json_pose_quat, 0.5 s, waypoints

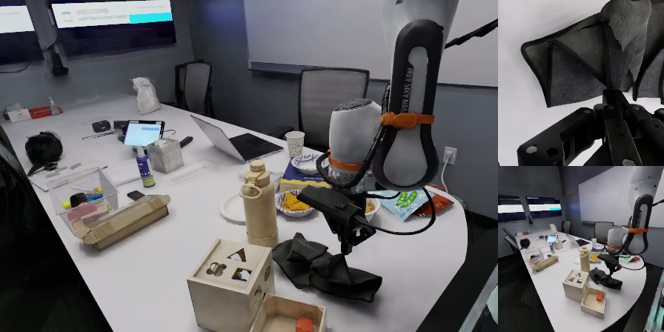R 337 11 103, 0 1 -100, 100 -9 0, 6. Camera 15 527 604, 72 -56 -42, -65 -75 -10
{"arm": {"position": [0.337, 0.011, 0.103], "rotation": [0.005, -0.737, -0.676, -0.004], "gripper": 0.006}}

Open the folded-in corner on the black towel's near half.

{"arm": {"position": [0.299, -0.052, 0.164], "rotation": [0.001, -0.834, -0.551, 0.000], "gripper": 0.000}}
